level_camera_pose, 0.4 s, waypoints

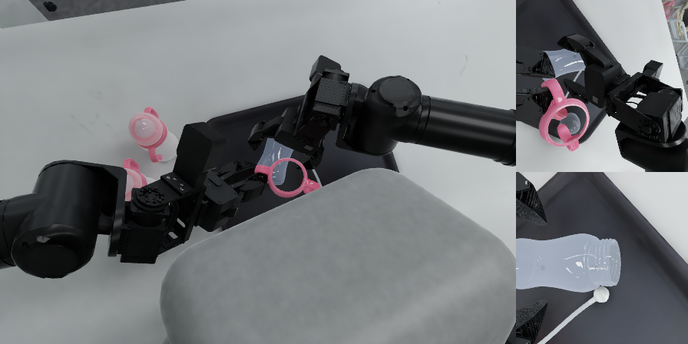R 37 791 168, -30 94 -18, 91 22 -34, 92. L 2 633 111, 57 72 40, 75 -25 -62, 10. Camera 826, 0 98 17, 100 0 0
R509698292470594482591522466092 L500658278557572540575475438010

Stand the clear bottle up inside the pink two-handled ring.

R509699291470594482591522466092 L500657279558571541573478435000
